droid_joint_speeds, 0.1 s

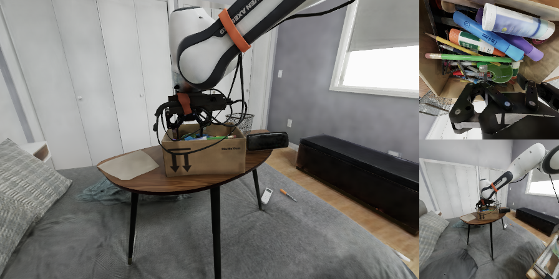R joints 48 29 -23 -96 -6 135 52, 664 310 85, 34 -11 -93, 31 95 -1, 73. Camera 121 552 261, 82 -48 -31, -52 -86 -3

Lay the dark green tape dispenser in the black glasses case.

[-0.03, 0.04, 0.02, 0.00, 0.02, 0.04, -0.02, 0.18]
